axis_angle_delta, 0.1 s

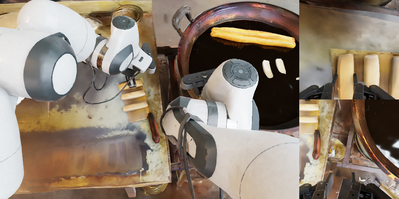R 346 -179 193, 16 5 -99, 31 -95 0, 38. L 570 70 16, -1 0 -100, -95 -31 1, 31. Camera -3 -42 970, 47 3 -88, 6 -100 0

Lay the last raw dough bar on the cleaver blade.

right position: 0.0 0.0 0.0; gripper: 3.8
left gripper: 3.7
